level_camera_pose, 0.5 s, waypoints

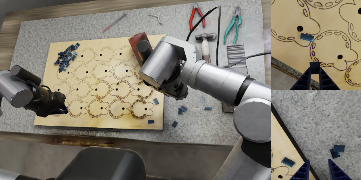R -83 801 223, 0 100 0, 89 0 -45, 31. L -533 796 197, -1 100 0, 83 1 56, 14. Camera 870, -26 92 30, 96 27 0
R479700306500600500589500455031 L367699299499600500583501556014

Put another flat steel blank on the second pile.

R494701306500600500600500504029 L414699292500600500547500588000
